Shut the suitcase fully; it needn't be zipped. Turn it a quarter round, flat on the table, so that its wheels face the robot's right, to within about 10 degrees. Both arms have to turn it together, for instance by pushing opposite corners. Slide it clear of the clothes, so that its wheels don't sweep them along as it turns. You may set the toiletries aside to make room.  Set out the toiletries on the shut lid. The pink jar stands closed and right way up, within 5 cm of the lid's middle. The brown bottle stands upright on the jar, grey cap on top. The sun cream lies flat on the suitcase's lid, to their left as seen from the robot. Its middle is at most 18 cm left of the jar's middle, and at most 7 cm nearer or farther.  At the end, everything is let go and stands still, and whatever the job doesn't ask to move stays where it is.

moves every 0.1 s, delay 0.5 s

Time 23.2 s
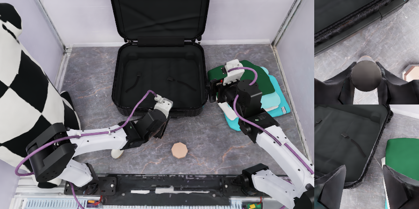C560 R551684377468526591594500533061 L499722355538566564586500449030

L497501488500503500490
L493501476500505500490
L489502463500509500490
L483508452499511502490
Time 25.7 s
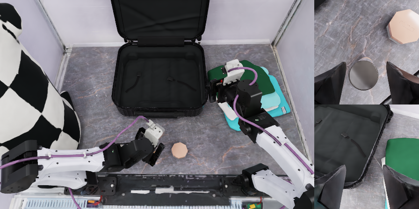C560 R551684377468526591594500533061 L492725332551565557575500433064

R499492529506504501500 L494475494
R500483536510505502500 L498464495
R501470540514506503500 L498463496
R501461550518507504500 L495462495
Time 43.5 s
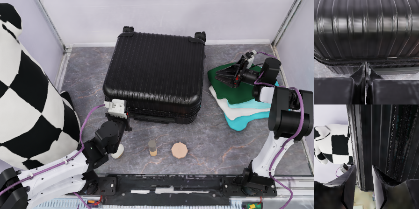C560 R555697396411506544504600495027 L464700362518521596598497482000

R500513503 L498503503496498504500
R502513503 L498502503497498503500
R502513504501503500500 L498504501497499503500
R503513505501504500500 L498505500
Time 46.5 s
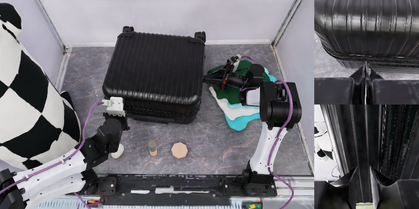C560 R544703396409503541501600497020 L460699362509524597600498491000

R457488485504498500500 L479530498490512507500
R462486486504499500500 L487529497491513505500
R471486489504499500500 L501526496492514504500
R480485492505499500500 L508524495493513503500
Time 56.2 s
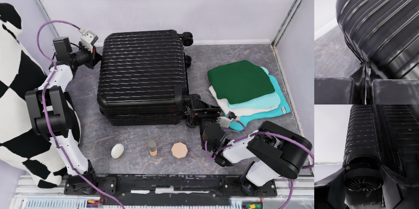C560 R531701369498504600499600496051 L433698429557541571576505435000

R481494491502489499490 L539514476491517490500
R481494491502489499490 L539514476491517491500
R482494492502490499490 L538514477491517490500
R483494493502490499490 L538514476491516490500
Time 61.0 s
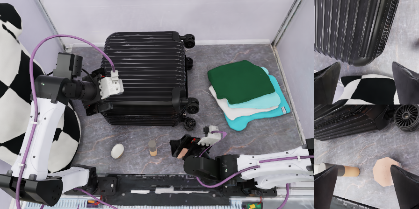C560 R519715330469538587583555506086 L452674357546581537516533407082

R514516498508497469500 L491545463490511524500
R515517496508496468500 L490547466490512526500
R517515498508497470500 L485548475492510527500
R518512500508498473500 L483548481493509528500
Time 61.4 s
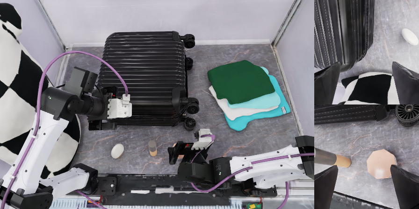C560 R518719326469543585591538514086 L457679344541587527494532406082

R519507505508500479500 L482549486493510529500
R520504509507502484500 L482547489494509528500
R520502511507503488500 L483537493496506522500
R518500512507504491500 L484531495497506519500
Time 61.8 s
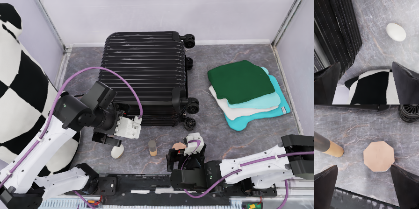C560 R516723322470547583595520523086 L460688336530594519474527407082

R517500512507504492500 L484525495498505516500
R517500512506505492500 L485526494497506516500
R517500511506504492500 L484526493496506516500
R514500509505504494500 L483520494497504514500
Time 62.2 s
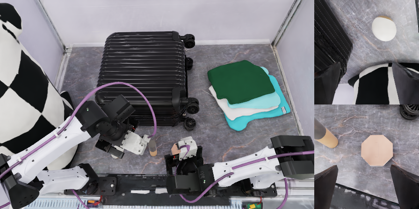C560 R516725320473549583596507527086 L460700331510599511457515411082

R509498507504503497500 L483518495497503513500
R505498505502502499500 L482517495497503513500
R502499503 L481519494496504514500
L481519493496504514500
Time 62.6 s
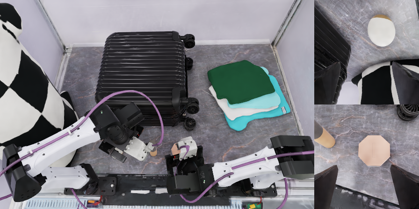C560 R518725321474549584596503527086 L460706331501599511450510414082

L481518493496504514500
R499501499 L481514493496503512500
R499500499 L481512494496502511500
R499501499 L480509495497501510500
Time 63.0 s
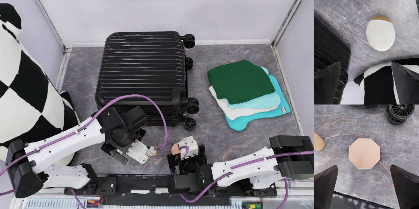C560 R521725323479546586597497525086 L461709331497599511446507416082

R499500499 L480509494497501510500
R499501499 L479509494496501510500
L479509493496501510500
L481508494496501509500
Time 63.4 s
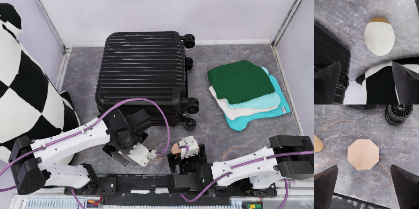C560 R521725323479546586597497525086 L461712330493599510443505418082

L486504495497501507500
L490501497498500504500
R501502499 L494500498
R502502499 L496500499
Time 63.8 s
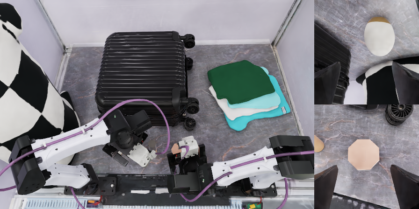C560 R521725323479546586597498525086 L461713330492599510443504418082

R502502499
R502502499
R501502499
R501502499
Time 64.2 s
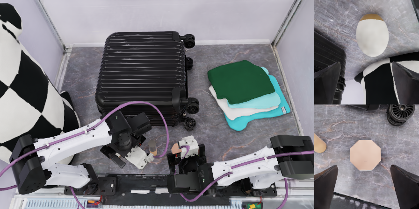C560 R520724323478546586597499525086 L458714329486599508441499419082

hold
hold
hold
R497511505 L499512498500501500500
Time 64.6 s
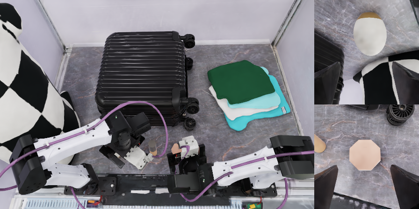C560 R521724323479546586597499525086 L457714329485599508442497419082

R494522511 L497525496500502500500
R492528517 L497534496
R488529519 L502536499502503497500
R484521518500498502500 L508530504504503494500
R481514516501497504500 L511526507504503493500
R482511515501497504500 L511521508504502494500
R483510515501497503500 L510520508503502495500
R486506511501498503500 L510514508503501496500
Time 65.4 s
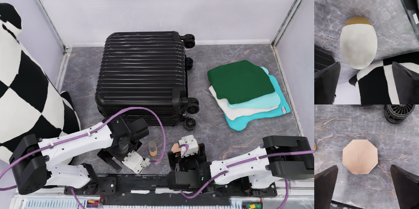C560 R522731326481547586597496523086 L452722326480598504442491419082

R488503506500498503500 L509509507502501496500
R490500502500498503500 L509503506502501496500
R493500501 L508501505502501497500
R495500501 L506501504
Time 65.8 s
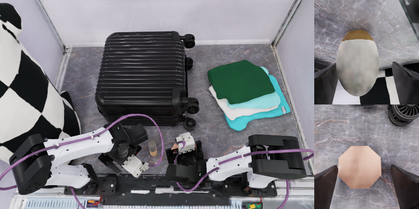C560 R520737331481547586597496524086 L452730326482598506440494420083

R496500502 L506501503
R497501502501500500460 L505501502501501498464
R498501501500500500460 L504501501500500499464
R499501500500500500460 L502500500500500500473
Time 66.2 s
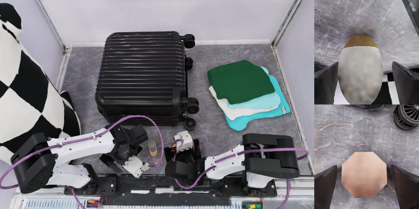C560 R518738333479547586597498525086 L453733326483598507440495420083

R500500500500500500460 L501500500500500500493
R500500500500500499460 L500500500500500500493
R500500500500500499460 L500500500500500500493
R500493500 L500492500
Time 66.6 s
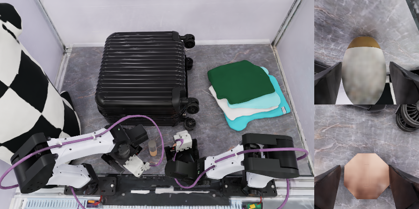C560 R517738333478546586597499525070 L454733327485599508439497420064

R500485500 L500485500
R500475500 L500474500
R499464500 L501464501
R496456501 L503457502
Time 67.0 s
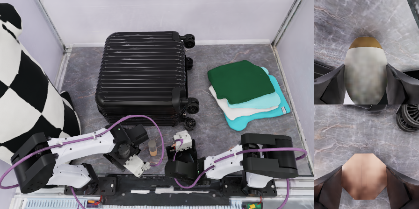C560 R517738333478546586597499525063 L454733327485599508439497421054

R496455501 L500456500
R499462501 L497462498
R501468500 L495467497
R502478500 L495476497
R501483501 L495483497
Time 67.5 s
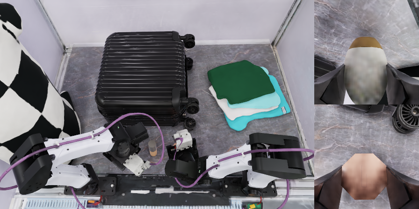C560 R517733333479547586597497526063 L454728328485599509439498421054

R500487501 L497488498
R498488501 L498489499
R496487501501500504490 L500490500
R495486501501500504490 L500490500
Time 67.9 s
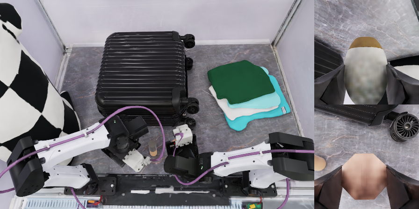C560 R517724333478547586597498526063 L455719328486599509439498421054

R495487501501500504490 L501491500
R496490501501500503490 L500494500
R498496501 L500497500
hold
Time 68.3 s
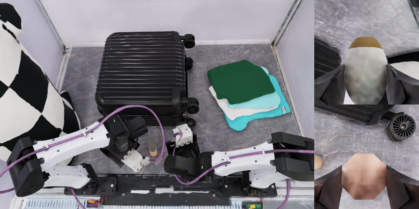C560 R518724333480548585596495526063 L454718328484598508439496421054

hold
hold
hold
R500486500500499500490 L501494502501497496490
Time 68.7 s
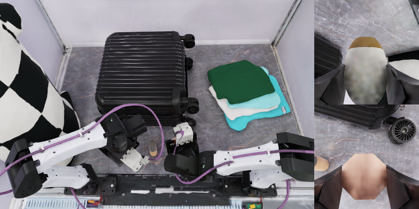C560 R516720333477546586597499526063 L454715328486599509439498421054

R500471500500497500490 L502487503502493492490
R500468500 L501486503502493492490
R499461500500496501490 L501483502502491490504
R501463499499495498490 L500484500501490489500
R503462498499493496490 L501482500501488488490
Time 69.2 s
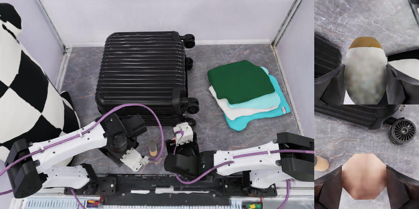C560 R517720333478546586596498526063 L454715328485599509439498421054

R503471497499494496490 L501486499501490489490
R503470498499494496490 L502485499501490489490
R502470498498493495490 L502485500500490488504
R500463499498492495490 L503482501501488486500
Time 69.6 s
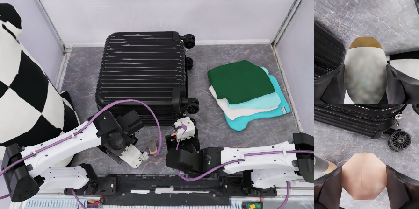C560 R516709334474544586596501528063 L455710329492599512443506418054

R500469499498493497490 L504485501501490488490
R498470504498493498490 L504485500501491488490
R496473509498492497490 L505485501500490487490
R492468514498491497490 L505481503501488485504
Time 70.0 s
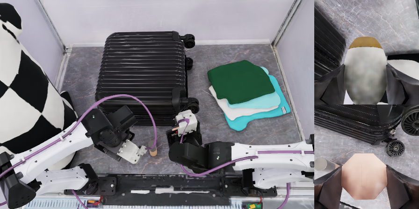C560 R516698334471544585595501532063 L454705330500599514451513414054

R490474510499491498490 L505485502501491487500
R485480515499490498490 L506484501501491487490
R481489521498490496490 L506484501501491487490
R477488531498490497490 L507480503502489485490
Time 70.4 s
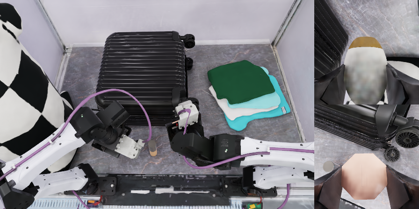C560 R516686336467544583593500536063 L454700331509598517460519410054

R478489524498490499490 L507483504502491486504
R474491524499489501490 L508483504502491486500
R471493527500489503490 L508482504501490485490
R466492536500489504490 L509479505502489484490
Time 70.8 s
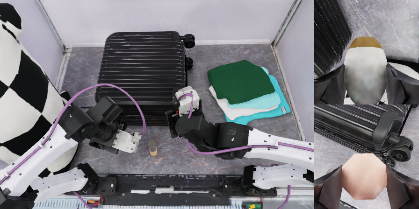C560 R515677341464544582592500540063 L453695331517596521470525408054

R470493530501491505490 L509482504502491486504
R469492530501490505490 L509482504502491485500
R468491531502490506490 L509481505502491484490
R465488539502490507490 L509476507503489482490
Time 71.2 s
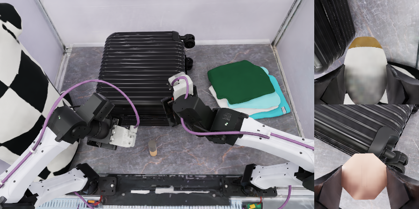C560 R513675351464549580590496544063 L453689332524594526481530407054

R470491533502492506490 L510480507503492485490
R470492532502491506490 L511480507504492485504
R468491532502490506490 L511479508504492484500
R466488540503490507490 L511474509505490482490
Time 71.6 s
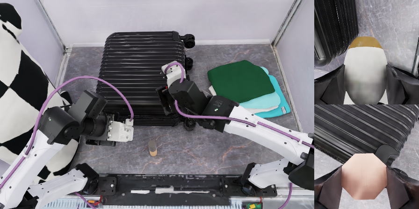C560 R509676361461551577588495547063 L453684332531590530493533406054

R471490534503492506490 L511476510505492484490
R471493533503492505490 L513477512506492483490
R470493532502491505490 L513478516506491482504
R467489540503491506490 L513474519507490480500
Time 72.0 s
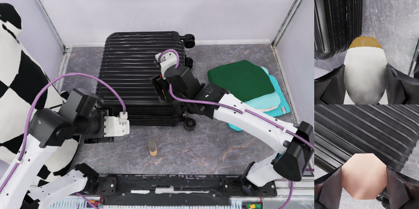C560 R503676372458551575586496551063 L452679333537586535506535407054

R474493533502492505490 L513476518508492483490
R475497532502492504490 L514476522509493482490
R473497531501491504490 L514477525509493482490
R469494538502491505490 L513476530509491480504
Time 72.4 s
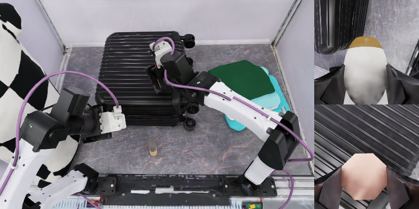C560 R499676382456551574584496553063 L452675333541583539516536408054

R476497530501492504490 L514479527509493483500
R478509528500492502490 L515481536510492481490
R478516526499492501490 L515483545510490478490
R478517520500492502490 L513487556510487476490
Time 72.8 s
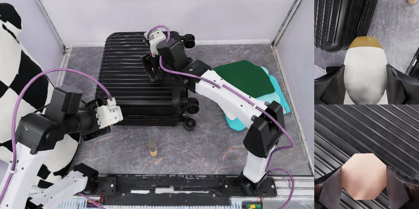C560 R494675394453550573583497556063 L452672335544577545529535411054

R482522513500494503490 L513492562510488476504
R487521503499494503490 L514494558510491479500
R487511501501495504490 L514495560511492480490
R487504501502495504490 L513494560512492481490
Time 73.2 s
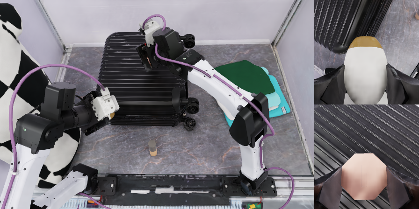C560 R488675406449548571581498559063 L452667342548568555545535418054

R488501502502496504490 L511493563513491480490
R488502501502496504490 L509491549511494484504
R489502501501496504490 L508490550512493484500
R489502501501496504490 L507490551512493484490
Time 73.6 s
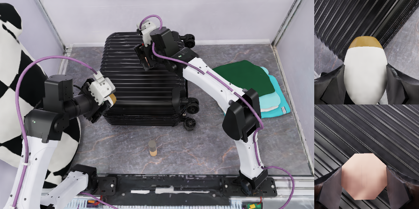C560 R487681409449550569579498561063 L452669354549560563559529425054

R490503501501497503490 L507492556513491483490
R492504501501498502490 L505492546511493486504
R495505501 L504492547512492485500
R497505500 L502490548513490485490
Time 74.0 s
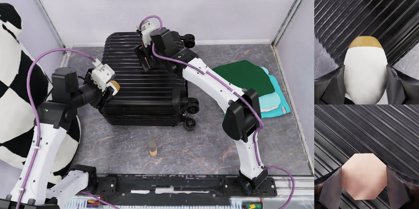C560 R486681409448549569579498561063 L454672369550552569570523433054

R498503499 L500491556514488484490
L499493546512490487490
L498493546512490487504
L497490547513489486500
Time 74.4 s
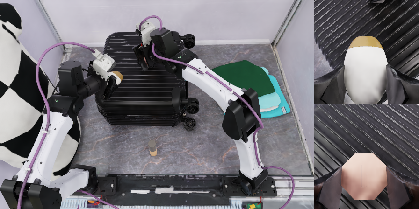C560 R484681410445547569578499563063 L455674379550546574577517438054

L497489552514488485490
L496491544512489487490
L496492537512490489504
L496490530513492490500
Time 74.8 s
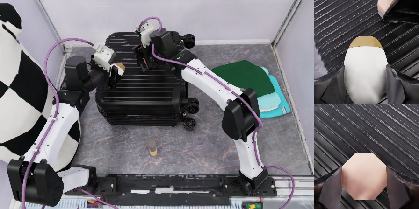C560 R484682410444547568577500563063 L456677390547539579583510445054

L497491528513493491490
L497496524511494492490
L497496519510495493490
L498495513510496495504
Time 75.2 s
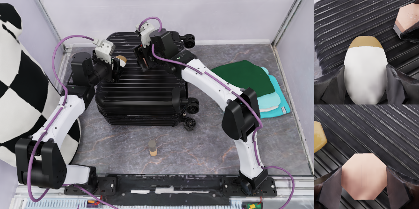C560 R484682410444547568577500563063 L456680403543533584589503454054

L498495510510497496500
L498497508509498497490
L499500507508499497490
L499501506507499497504
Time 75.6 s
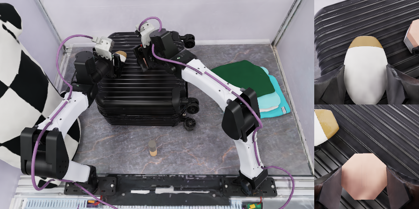C560 R484682410444547568577500563063 L456681408540528587591500458054

L499501506507499497500
L499497505508499497490
L499496505507499498490
L498496504506499498490
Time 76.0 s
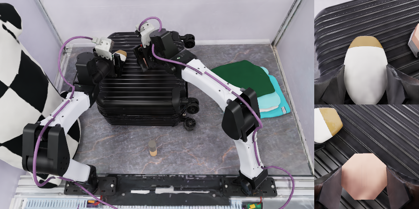C560 R484682410444547568577500563063 L456683410539525588591499460054

L498497504506499498504
R501499500500500500524 L498496504506499498534
R501499500500500500524 L498496504506499498533
R501499500500500500523 L498496503505499498526
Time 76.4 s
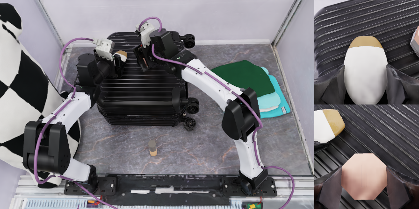C560 R484682410444547568577500563063 L456684411539524589592499460054

L498496502504499499500
L498497502503499499500
L498497502
L499497502
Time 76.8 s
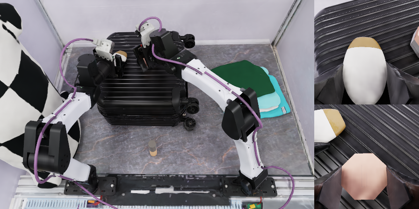C560 R484682410444547568577500563073 L456684411539523589592499460072

L499497501
hold
hold
hold
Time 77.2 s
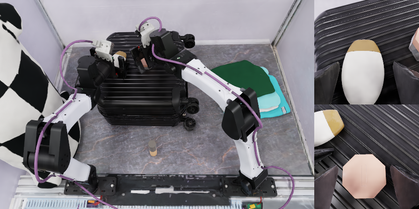C560 R484682410444547568577500563086 L456684411539520590592499460086

R503485496 L500487499
R506471493 L500475499
R509457484500499501500 L496464491
R511443477502498502500 L492450484500499500500
